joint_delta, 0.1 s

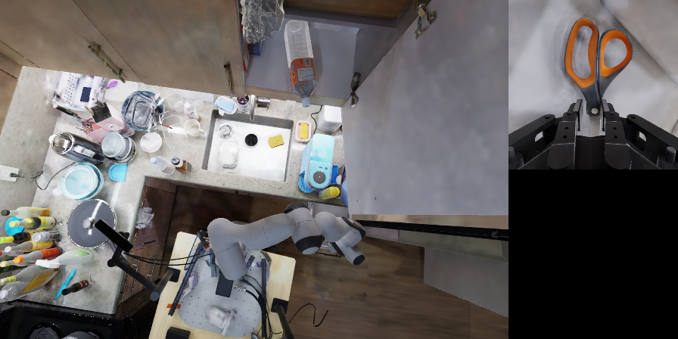R joints -55 73 -29 -86 72 119 66, 185 -559 -95, 41 26 -87, 71 51 49, 21. Camera 162 -82 1532, 17 4 -99, 21 -98 0

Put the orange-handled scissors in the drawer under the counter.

R493513502520504494493479
